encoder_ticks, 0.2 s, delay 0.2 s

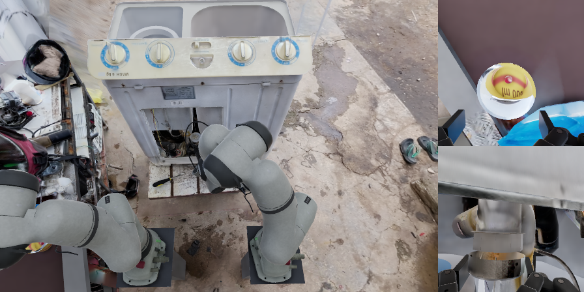R joints 52 32 -9 -138 -155 116 -1, 520 61 218, 91 33 -25, -34 94 1, 64. L joints 112 15 -24 -133 4 145 -84, 32 790 235, 6 -3 -100, 19 98 -2, 88. Camera -175 -41 1361, 49 -1 -87, -2 -100 0
2637,2407,1941,478,280,3363,2038,64,3328,2218,1774,531,2091,3693,1092,88

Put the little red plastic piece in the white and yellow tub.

2638,2422,1941,483,281,3354,2042,25,3328,2218,1774,531,2091,3693,1092,88
